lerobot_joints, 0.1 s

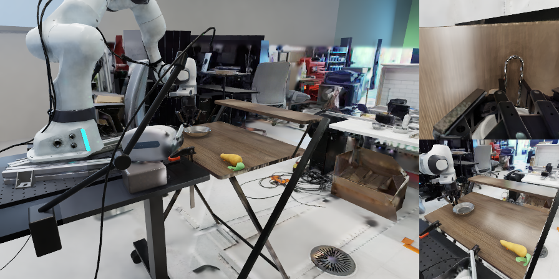R joints 37 40 -10 -115 14 153 106, 531 258 22, 0 0 -100, 100 1 0, 24. Camera -54 -945 370, 49 82 -30, 86 -51 0
{"j1.pos": 37.1, "j2.pos": 40.1, "j3.pos": -10.4, "j4.pos": -114.7, "j5.pos": 14.0, "j6.pos": 153.4, "j7.pos": 106.3, "grip.pos": 27}

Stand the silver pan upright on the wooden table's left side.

{"j1.pos": 37.0, "j2.pos": 40.5, "j3.pos": -10.4, "j4.pos": -114.1, "j5.pos": 14.0, "j6.pos": 153.2, "j7.pos": 106.3, "grip.pos": 60}
